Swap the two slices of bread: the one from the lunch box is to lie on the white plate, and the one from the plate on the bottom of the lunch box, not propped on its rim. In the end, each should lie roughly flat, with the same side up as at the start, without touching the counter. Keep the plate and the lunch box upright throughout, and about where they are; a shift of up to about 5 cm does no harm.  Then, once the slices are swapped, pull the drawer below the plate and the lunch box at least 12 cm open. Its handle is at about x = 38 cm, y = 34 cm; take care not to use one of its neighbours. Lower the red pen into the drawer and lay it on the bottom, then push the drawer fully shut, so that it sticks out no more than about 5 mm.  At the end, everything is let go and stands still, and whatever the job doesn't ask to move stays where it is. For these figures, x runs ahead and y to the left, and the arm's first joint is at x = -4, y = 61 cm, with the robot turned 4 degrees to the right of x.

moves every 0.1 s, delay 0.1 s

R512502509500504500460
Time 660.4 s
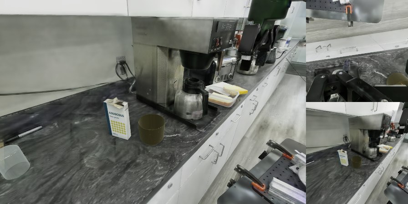C528 R568529347501600493420496440088e667465286

R524504518499507499460
R535505526499511499460
R543506530500513499460
R547506529500513499460
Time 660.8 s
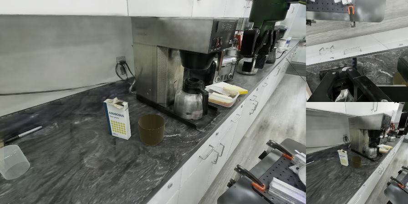C528 R572530352501600491416496445063e667466285

R548506527500513498468
R548506526500513498477
R547506526500513498486
R547507526500513498495
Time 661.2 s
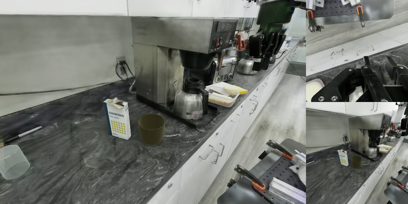C528 R584531362501600490410496457029e668467282

R547507526500513499500
R547507526500512499500
R546507526500512499500
R544507527500512499500
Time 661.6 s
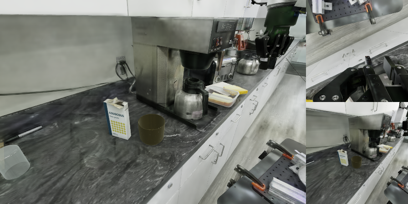C528 R596533370501599489405497470026e666468280

R542508529500512499500
R538509529500512499500
R534511534499513499500
R531513538499513499500
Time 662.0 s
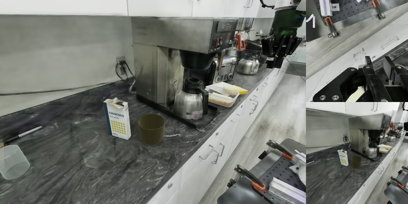C528 R608535378500599489401498483026e663468279

R527513537499513499500
R523514540498514499500
R520513543498515500500
R517511542498515500500
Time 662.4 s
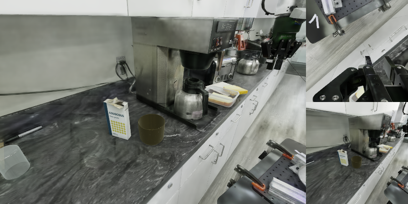C528 R616539388498599487400497496026e659464284

R514512545497516500500
R511514547497517499500
R508513546497516500500
R503515548497517500500
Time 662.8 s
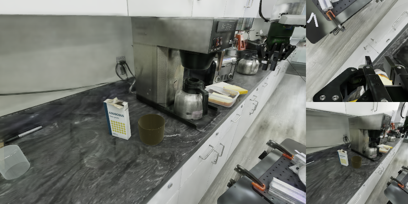C528 R619543398495599486400496508026e655459292

R499516549496518501500
R496517549496518502500
R493518551496519503500
R493518552496519504500
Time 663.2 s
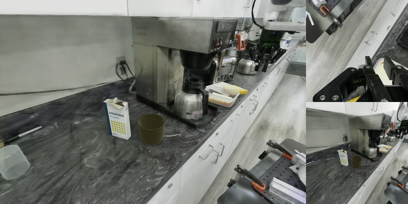C528 R620549411492599485403496525026e649455307

R492518552496519504500
R492518552496519503500
R492519553496519503500
R492518550496518503500
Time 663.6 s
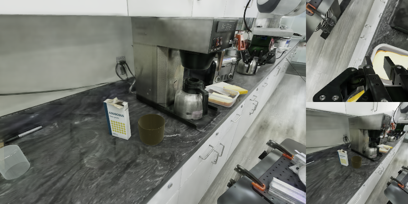C528 R619555425486598484409494541026e645453321

R494513540497514503500
R495511535497512502500
R495508530498511502500
R495506528498511502500
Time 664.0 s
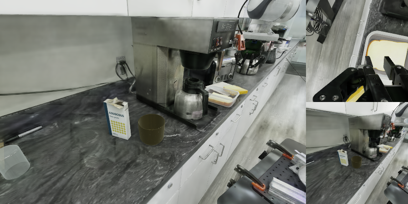C528 R617560435483597483415494552026e642454334

R496505525499510502500
R497504522499509502500
R497504519499508502500
R497503516499507502500
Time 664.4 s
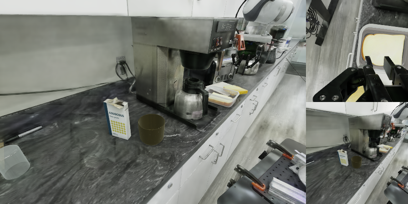C528 R616562441481597483419494558026e640455339

R497503515499506502500
R497502515499506502500
R497502515499506502500
R498501512500505501500
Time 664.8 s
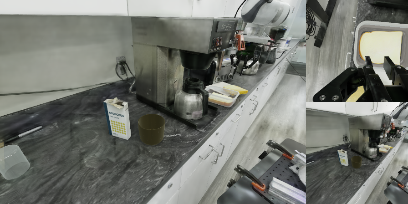C528 R616563443479596482421494561026e640456343

R499500509500504501500
R499499507500504501500
R499498505500504501500
R499498505500503501500
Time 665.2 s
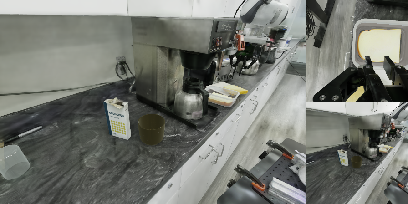C528 R616564445479596482422494562026e639456344

R498498505500503501500
R499499504
R499499503
hold
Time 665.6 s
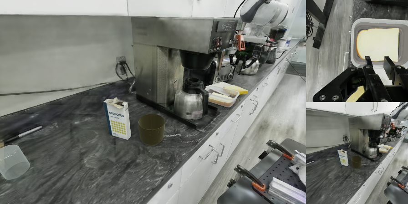C528 R616563446478596483423494564026e639456344

hold
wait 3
R502514493501500499500
R504527487502501498500
R506539481503501498500
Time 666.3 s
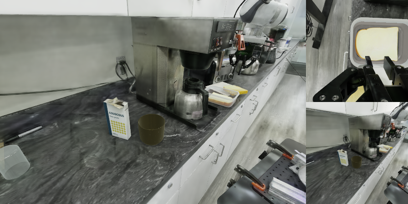C528 R616564446478596483424493564026e639456345

R507546475503501497500
R507548472504501497500
R506546472504500497500
R504545473505500496500
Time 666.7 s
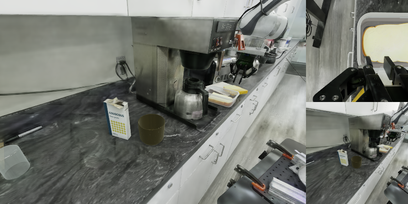C528 R618576443479597486426494567026e639456345

R501545474505499496500
R499541478505499496500
R498537481504498497500
R499529484503498498500
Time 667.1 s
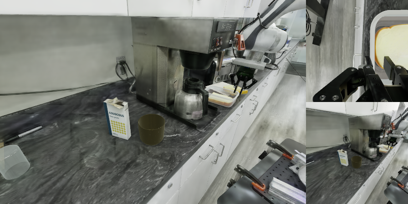C528 R620589437483598490427494568026e638457345

R501522485502498499500
R501517487
R500515489
R499515491502497500500
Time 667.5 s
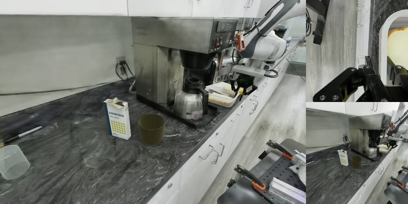C528 R621597434485598492427495568026e637458348

R497516492502497500500
R497513493501496500500
R495511494501496501500
R494510496501496501500
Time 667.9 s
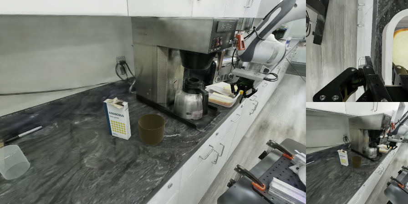C528 R621601433485599492428495569026e637458350

R494508497501496501500
R493508498501496500500
R492507500501496500500
R491506501501496501500
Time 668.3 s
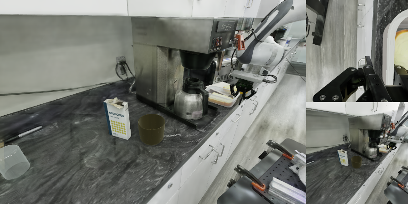C528 R621603433485599492428495569026e636459351

R492504501501496501500
R494503501502496501500
R495502500502496500500
R496501500501496500500
